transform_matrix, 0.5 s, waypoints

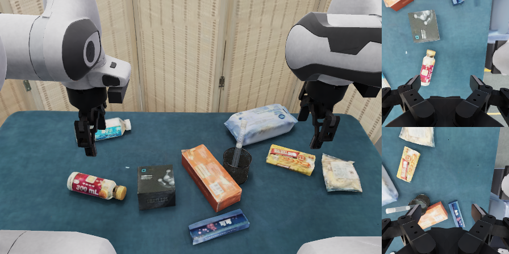R 340 -245 316, 3 1 -100, -100 -4 -3, 85. L 321 234 295, -5 2 -100, -100 0 5, 85. Camera -186 32 774, 76 -1 -65, 0 -100 3
right matrix: 0.045 -0.999 0.029 0.340 -0.999 -0.044 0.008 -0.245 -0.006 -0.030 -1.000 0.316; gripper: 0.085
left matrix: 0.002 -0.999 -0.045 0.321 -1.000 -0.003 0.018 0.234 -0.018 0.045 -0.999 0.295; gripper: 0.085

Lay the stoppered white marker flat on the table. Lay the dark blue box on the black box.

right matrix: 0.277 -0.961 0.006 0.385 -0.961 -0.277 0.011 -0.220 -0.009 -0.009 -1.000 0.296; gripper: 0.077
left matrix: 0.002 -0.999 -0.045 0.311 -1.000 -0.003 0.018 0.164 -0.018 0.045 -0.999 0.255
